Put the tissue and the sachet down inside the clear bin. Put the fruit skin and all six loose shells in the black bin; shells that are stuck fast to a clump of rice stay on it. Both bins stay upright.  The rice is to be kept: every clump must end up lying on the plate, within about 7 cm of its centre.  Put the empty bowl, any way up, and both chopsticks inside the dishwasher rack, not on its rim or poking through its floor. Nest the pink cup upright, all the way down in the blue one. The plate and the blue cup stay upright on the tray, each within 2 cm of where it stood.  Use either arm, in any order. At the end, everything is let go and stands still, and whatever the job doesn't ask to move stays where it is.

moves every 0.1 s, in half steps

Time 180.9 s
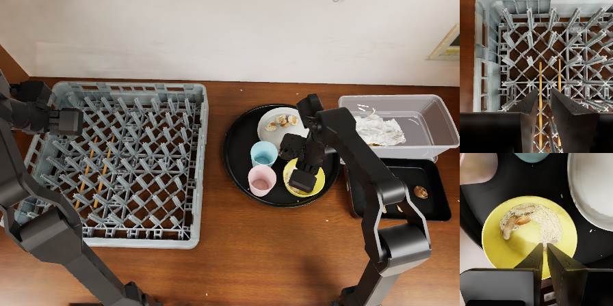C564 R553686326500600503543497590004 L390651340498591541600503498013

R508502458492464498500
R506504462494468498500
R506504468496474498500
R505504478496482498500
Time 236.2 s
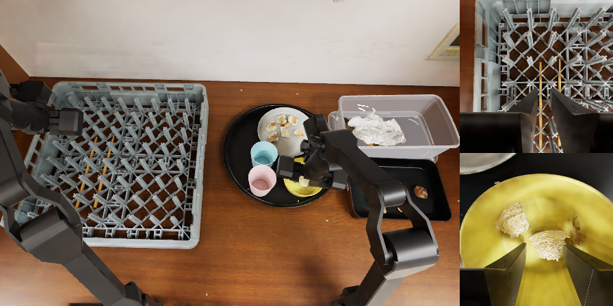C564 R553699323491600502597509476040 L390651340498591541600503498013

hold
hold
hold
R502502500500502500481
R502502500500502500481
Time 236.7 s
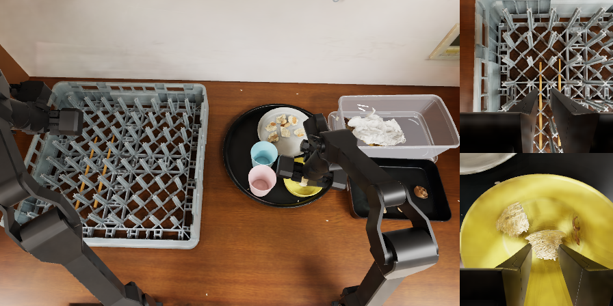C564 R553699323491600502597509476025 L390651340498591541600503498013

R500502500500500500494
hold
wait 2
R502454498
R500406498
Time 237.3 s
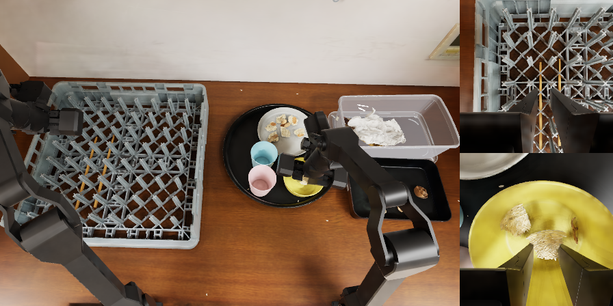C564 R553694323492600502597509476024 L390651340498591541600503498013

R500380498
R498380498
R500426500
R500474500
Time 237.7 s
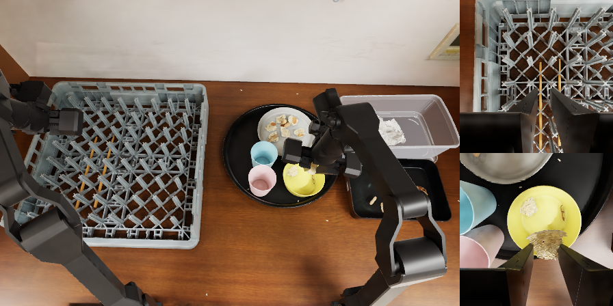C564 R553675323492600502597508476024 L390651340498591541600503498013

hold
hold
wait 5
R498502506500496502500
R493506520500488502500
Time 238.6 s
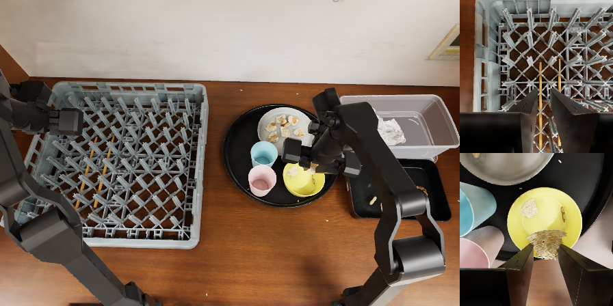C564 R553676324491600502597509477024 L390651340498591541600503498013

R486514541502474502500
R481524559504462504500
R476534569504454506500
R472544576504448508500
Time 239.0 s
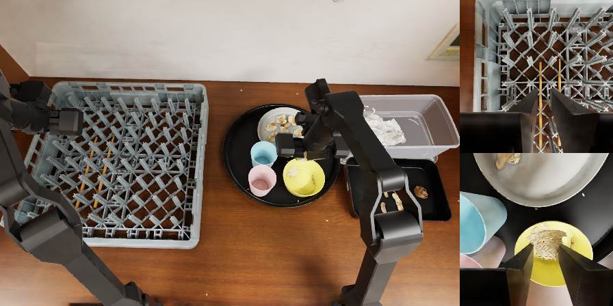C564 R549682336487599501599513504024 L390651340498591541600503498013

R472550576506446508500
R474556571506448508500
R475554563506452508500
R479552551506458506500
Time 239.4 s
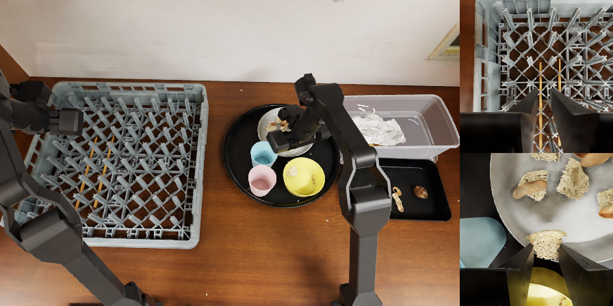C564 R544694349480598499591519537024 L390651340498591541600503498013

R484540537506466506500
R489524523504480504500
R494510508502492502500
hold
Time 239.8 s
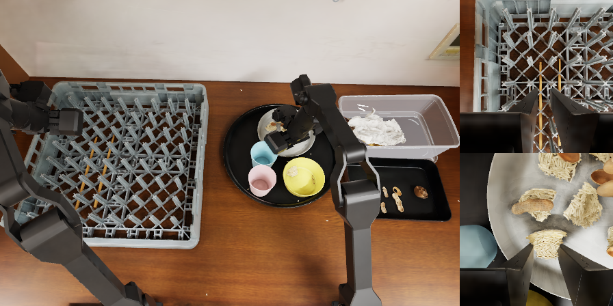C564 R542698352478597498585520549024 L390651340498591541600503498013

hold
hold
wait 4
R500500500500500500508
R500498500500500500508
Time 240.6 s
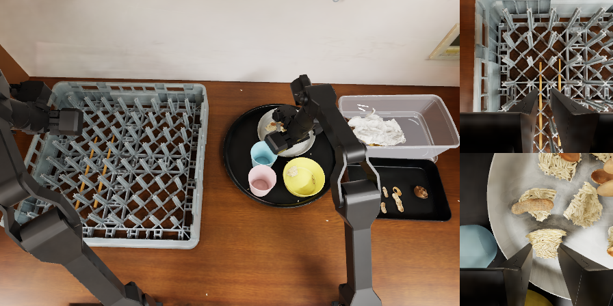C564 R542698352478597498585520549029 L390651340498591541600503498013

R502472500502500500505
R500446500
R498446502506500502476
R500462500506500502476
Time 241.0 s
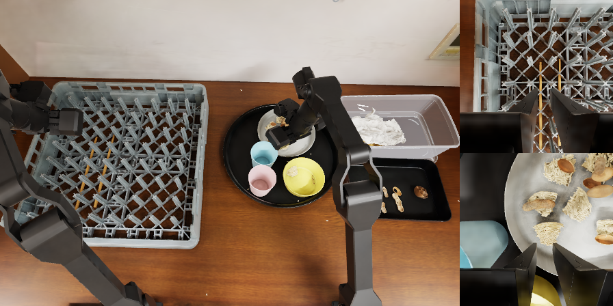C564 R542690352477597500585520549008 L390651340498591541600503498013

R500484500504500500490
R500494500502500500507
hold
hold
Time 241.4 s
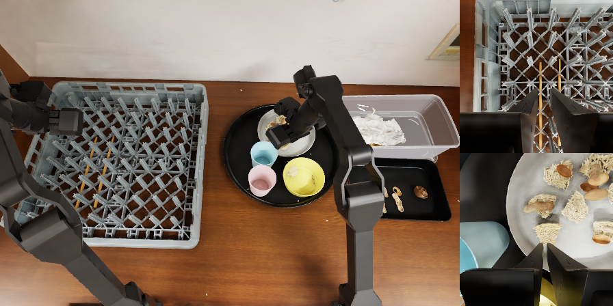C564 R542689352477597502585519550004 L390651340498591541600503498013

hold
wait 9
R502500494500498498500
R509496482500492494500
R518492461499482490500
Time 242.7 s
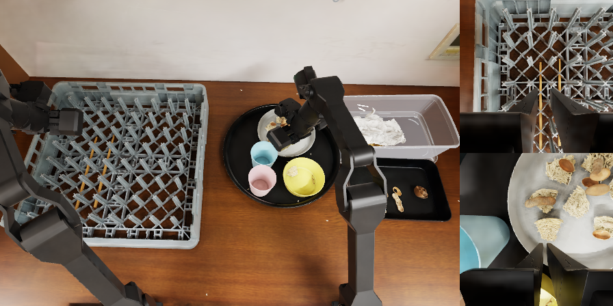C564 R543688350479598501583517553004 L390651340498591541600503498013

R525490443501474484500
R530492428503470482500
R534494420501468480500
R536498416499468482500
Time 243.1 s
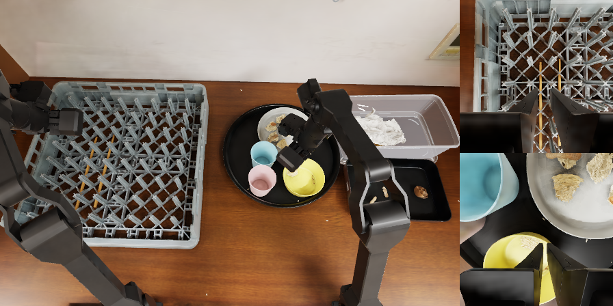C564 R549686335490600499571508570004 L390651340498591541600503498013

R534502422499470484500
R527504437499476486500
R518504459499486490500
R509502484500494496500
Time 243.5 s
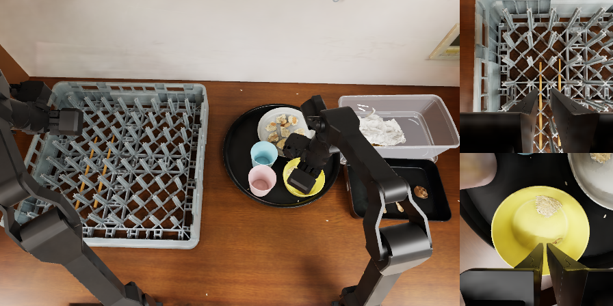C564 R554686324498600498560503580004 L390651340498591541600503498013

hold
hold
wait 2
R485524511496500500500
R457568530488500501500
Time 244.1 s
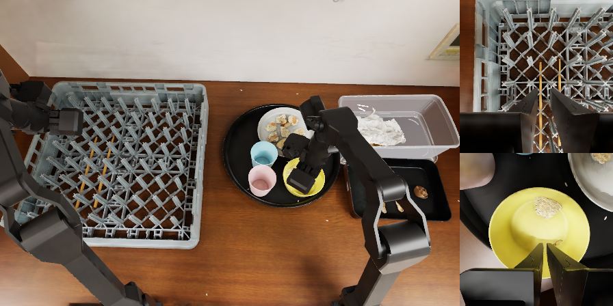C564 R553689326498600496560504580004 L390651340498591541600503498013

R450584533486500501500
R471550518492502500500
R494512504
hold
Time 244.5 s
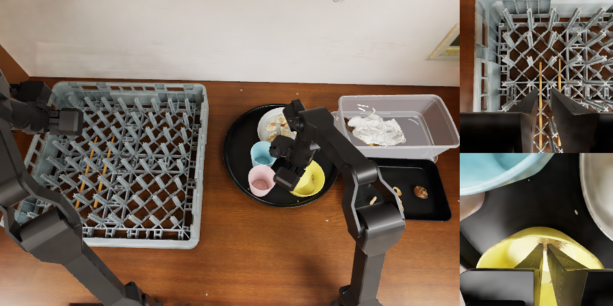C564 R547698328498600491561508579004 L390651340498591541600503498013

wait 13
R502500492
R507500484
R509502480
R507500482
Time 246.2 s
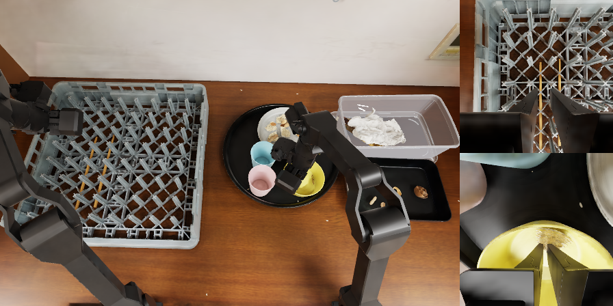C564 R548698326498600492561507579004 L390651340498591541600503498013

R507498482
R507504482
R503504488
R502500496
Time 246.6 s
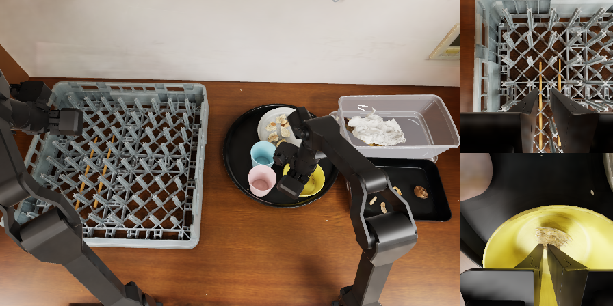C564 R549698323498600492561508579004 L390651340498591541600503498013

hold
R500488500
R500480500
R493468518514500507540
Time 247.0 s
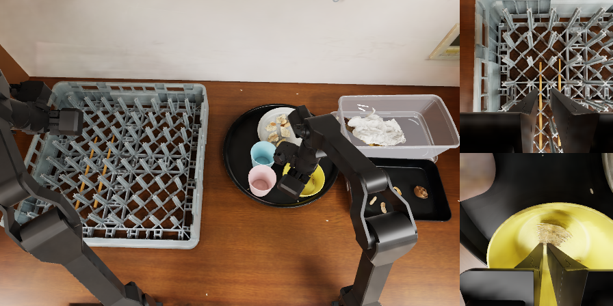C564 R550696323498600492561508579011 L390651340498591541600503498013

R486464537531500514540
R487478529525500511527
R495492510508500504505
hold
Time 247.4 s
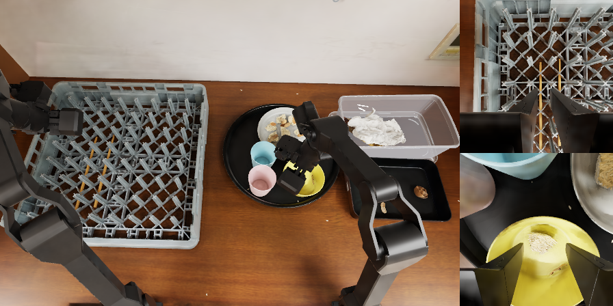C564 R548692327492600503561502579045 L390651340498591541600503498013

hold
R500500500
R500500500
hold
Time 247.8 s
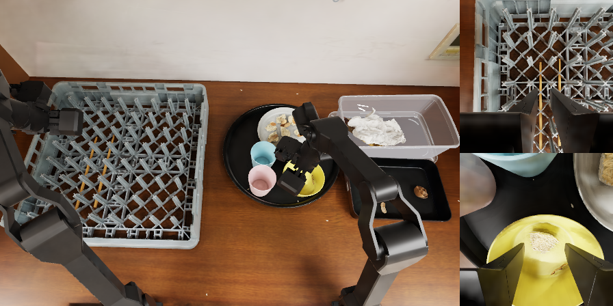C564 R548693327492600503561502579044 L390651340498591541600503498013

R500496502
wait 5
R502514498496498496500
R502540498493496490500
R500548496493494488500
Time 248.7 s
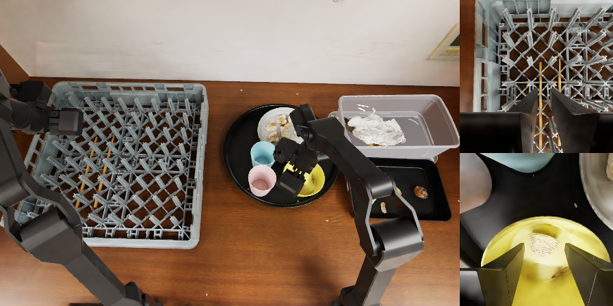C564 R548697326496600501559502580044 L390651340498591541600503498013

R500528496496496492500
R500508500
hold
hold
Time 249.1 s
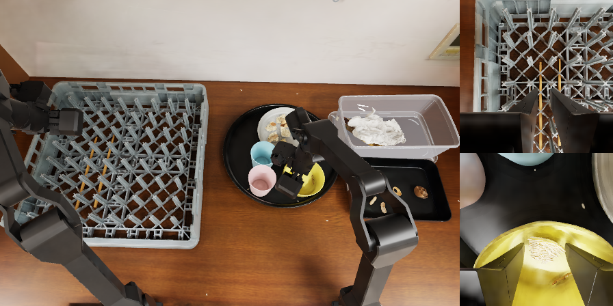C564 R548699326498600500558501581044 L390651340498591541600503498013

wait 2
R500500500500500500481
R500500500500500500481
R500502500500500500493
hold
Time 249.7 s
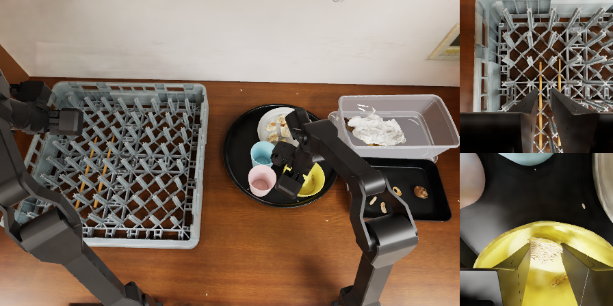C564 R548699326498600500558501581030 L390651340498591541600503498013

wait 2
R502458498500500500506
R502414498
R500390498
R500390498
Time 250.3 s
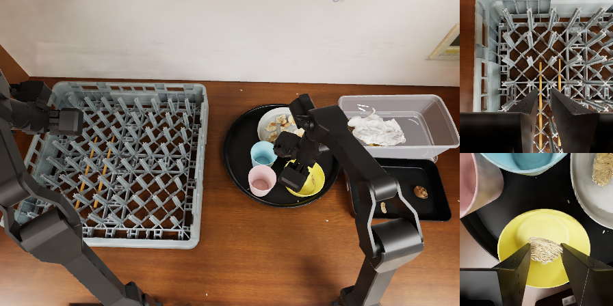C564 R548683326498600500558501581030 L390651340498591541600503498013

R498436500
R500478498
hold
hold
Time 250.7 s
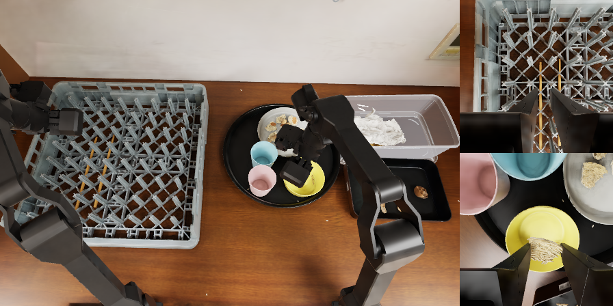C564 R548678327498600500558501581030 L390651340498591541600503498013

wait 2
R500502504500504500500
R501504512500512500500
R501508524500522500500
R502514536502534502500
R502520542502542502500
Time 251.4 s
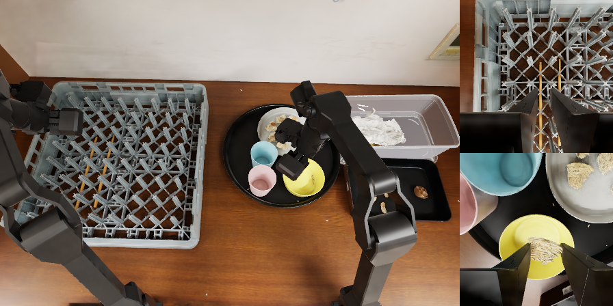C564 R548680332498600501571501570030 L390651340498591541600503498013

R504524548502550502500
R507528554500556502500
R507532558502560504500
R507534556502560504500
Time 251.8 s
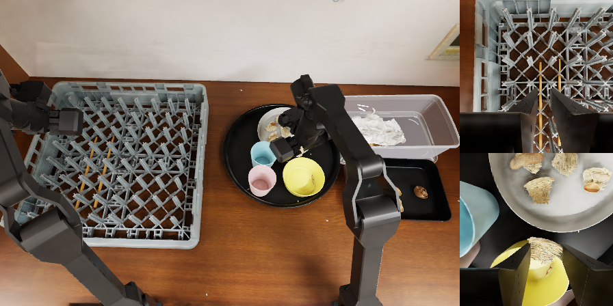C564 R549687343499600502593500537030 L390651340498591541600503498013

R509538554502560504500
R511538550500558504500
R508536546502554504500
R508534540500546502500
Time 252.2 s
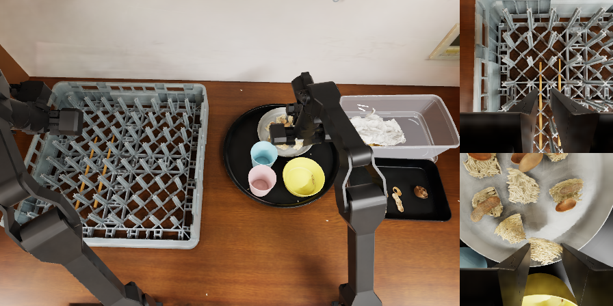C564 R551695353499600503600501499030 L390651340498591541600503498013

R508528532500538502500
R507520524502530502500
R505514512500518502500
R502506506500508500500
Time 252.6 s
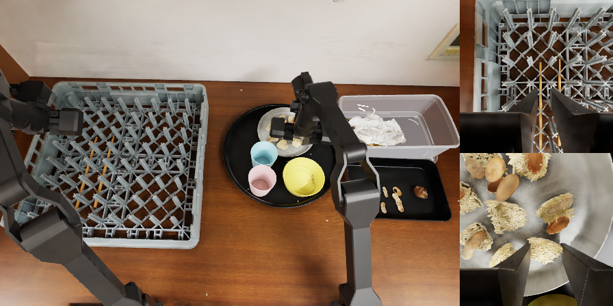C564 R552699357500600504598501481030 L390651340498591541600503498013

hold
hold
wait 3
R500498500500500500514
R500498502502500500508
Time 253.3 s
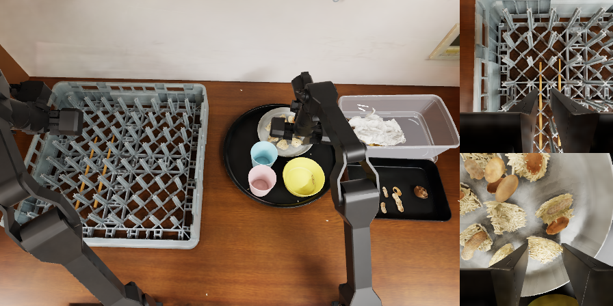C564 R552699357500600503598501481038 L390651340498591541600503498013

R500478500
R500460498504500502500
R500458500506500502465
R500470498506500502463
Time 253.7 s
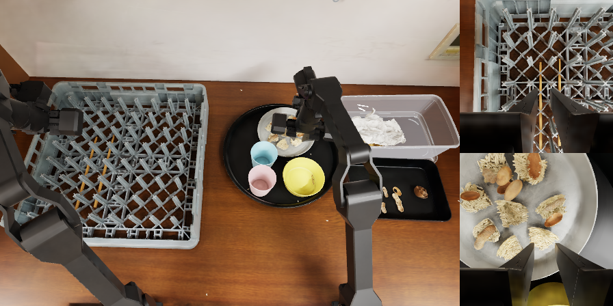C564 R552693357500600506598501481011 L390651340498591541600503498013

R500486502504500500478
R500494500
hold
hold
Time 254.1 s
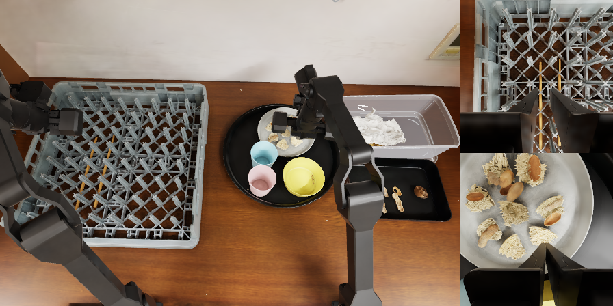C564 R552691357499600507598502481000 L390651340498591541600503498013

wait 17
R500500496
R503496486498496500500
R509490472498492500500
R512482457498490498500
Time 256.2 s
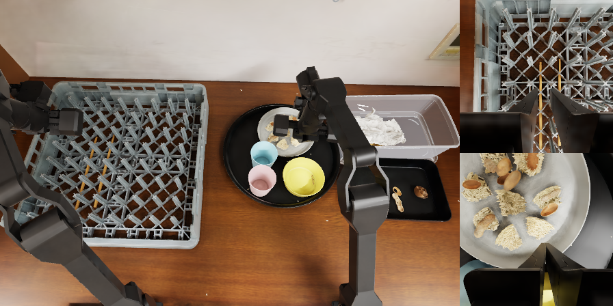C564 R553690353500600506599501484000 L390651340498591541600503498013

R515482443498488498500
R518482431496486498500
R518488421496484498500
R520492415496486498500
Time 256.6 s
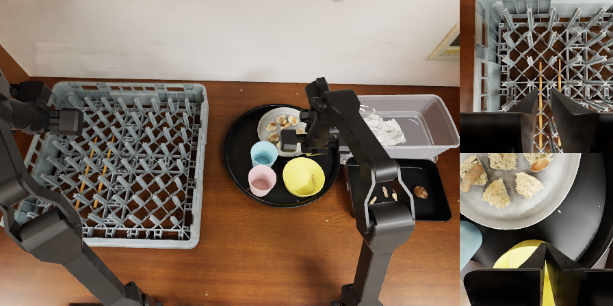C564 R557686338500600503600501494000 L390651340498591541600503498013

R520498415496486498500
R518500421496486498500
R515504431498488500500
R509504445498492500500
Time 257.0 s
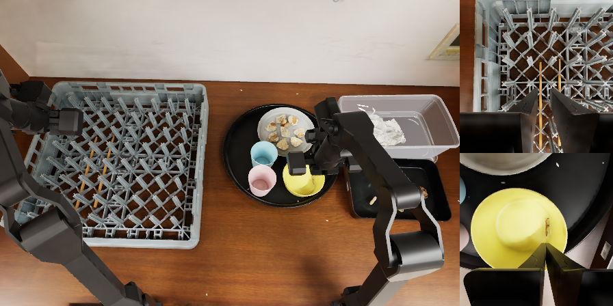C564 R560686323500600501600500503000 L390651340498591541600503498013

R506502466
R503500488
hold
hold
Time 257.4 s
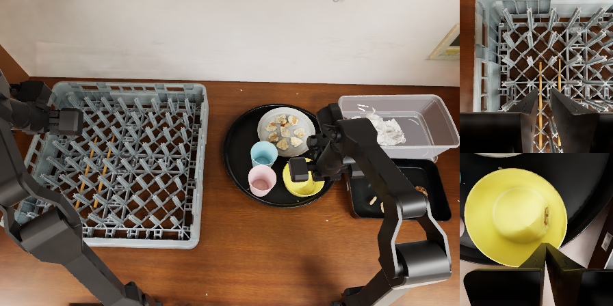C564 R561686320500600501600500503000 L390651340498591541600503498013

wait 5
R501528512500500498500
R506580536500502494500
R508598538498502492500
R505556520
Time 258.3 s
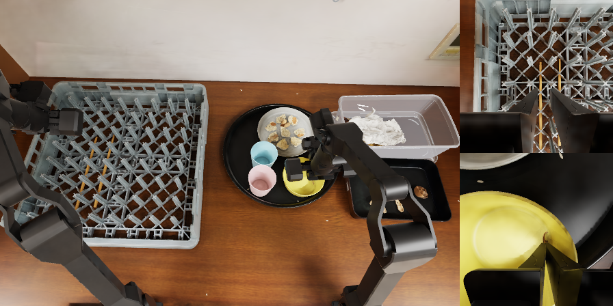C564 R561699326503600501600497503000 L390651340498591541600503498013

R502514506
hold
hold
hold
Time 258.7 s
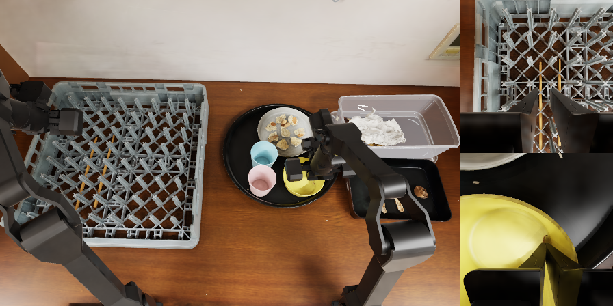C564 R562699326503600501600497503000 L390651340498591541600503498013

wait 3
R496504498
R492504498
R484504497
R478502495
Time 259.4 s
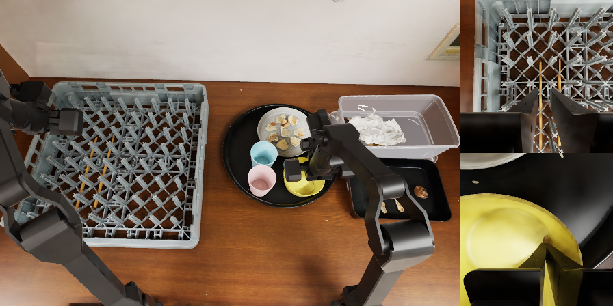C564 R561699326505600501600495503000 L390651340498591541600503498013

R480500497
R482500499
R480500497
R482500497
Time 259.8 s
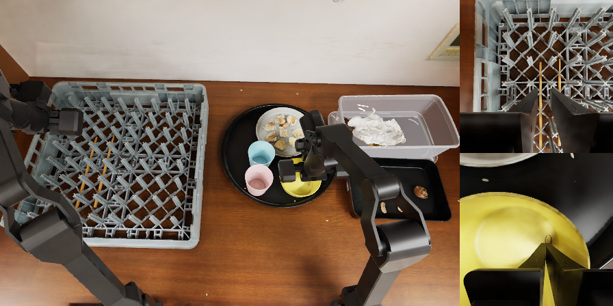C564 R557700325504600501600496503000 L390651340498591541600503498013

R488500499
R498502500
R500494502
R500486502
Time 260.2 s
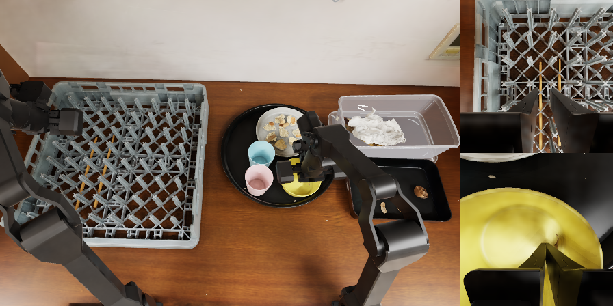C564 R556700325503600500600497503000 L390651340498591541600503498013

R500466502502500500520
R500452502502500500520
R500466502502500500516
R500486502
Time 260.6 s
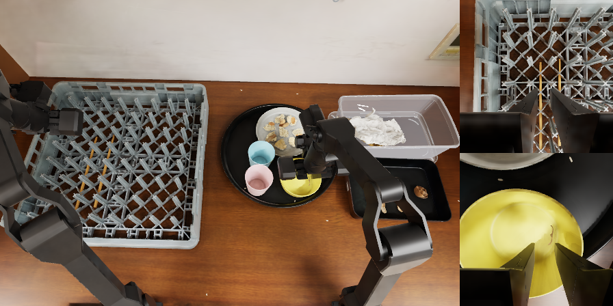C564 R556693325504600500600496503020 L390651340498591541600503498013

hold
hold
R500500500
hold
hold
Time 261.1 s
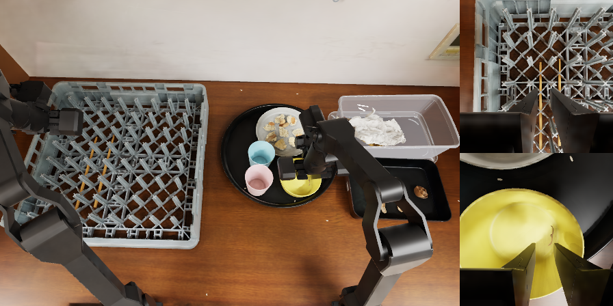C564 R556694324504600500600496503020 L390651340498591541600503498013

hold
hold
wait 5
R500498502500500500480
R500498502500500500480
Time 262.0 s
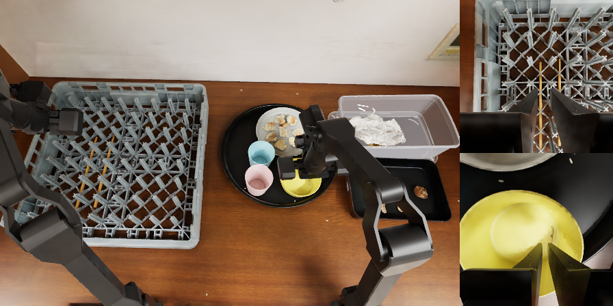C564 R556693325503600501600497503003 L390651340498591541600503498013

R500500500500500500494
hold
hold
hold
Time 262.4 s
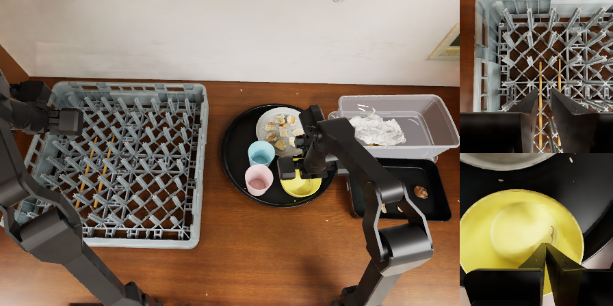C564 R556693325504600500600496503000 L390651340498591541600503498013

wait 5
R506514502495510510500
R518536505488530531500
R522542505488536539500
R512524501493520522500
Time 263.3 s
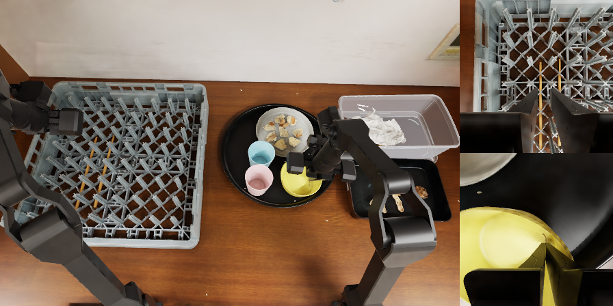C564 R559699326486599495598513484000 L390651340498591541600503498013

R502506500498504506500
hold
hold
hold
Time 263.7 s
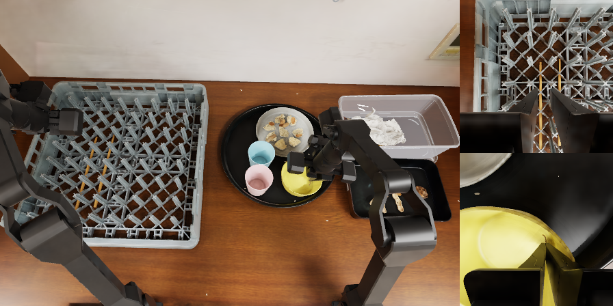C564 R559699326485599495598514484000 L390651340498591541600503498013

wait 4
R500504500
R500504498
hold
hold
R494516500
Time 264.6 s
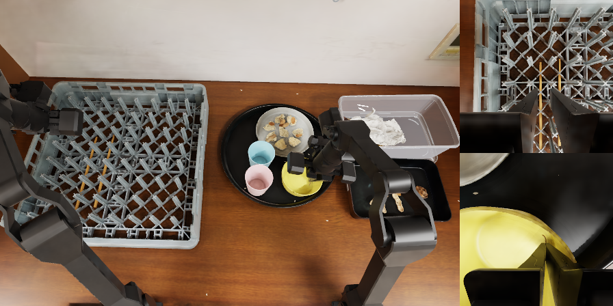C564 R559700325485599495598514484000 L390651340498591541600503498013

R490522499
R482514497
R476506495
R482506493
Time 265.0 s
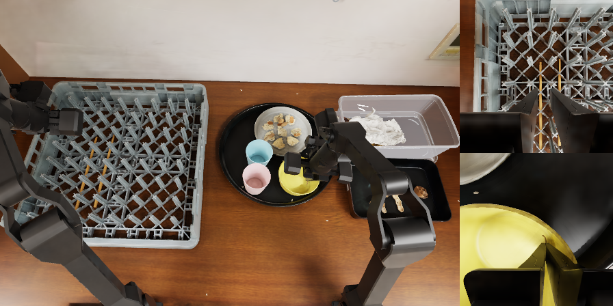C564 R557700326486599497598513484000 L390651340498591541600503498013

R482502495
R476500497
R480502493
R490502497
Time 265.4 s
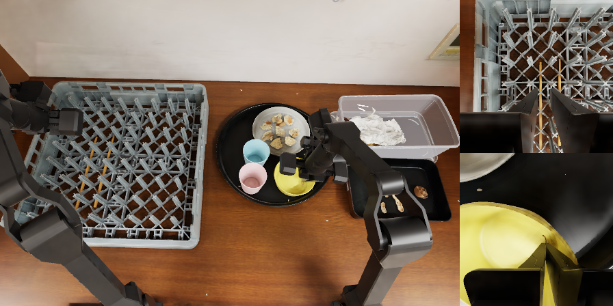C564 R554700325486599496598513484000 L390651340498591541600503498013

R496502496
R498492496
R498482496
R498462500500500500520
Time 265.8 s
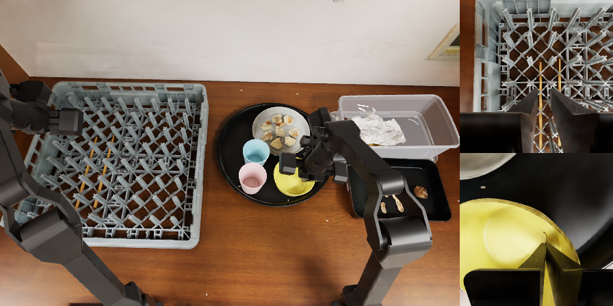C564 R553698325485599495598514484002 L390651340498591541600503498013

R498448500500500500520
R498466500500500500516
R500490500
hold
